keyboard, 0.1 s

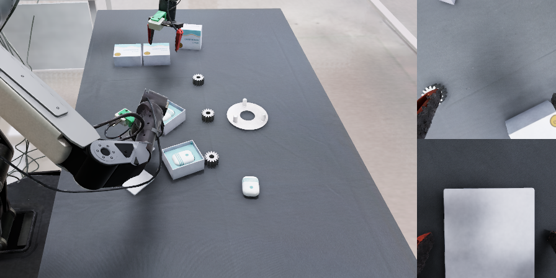R -188 806 768, -32 91 26, 63 0 77, 97. L -128 669 1123, -13 94 -31, -92 0 40, 99. Camera 820, 3 71 71, 100 -4 0

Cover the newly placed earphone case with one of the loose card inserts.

R> x6
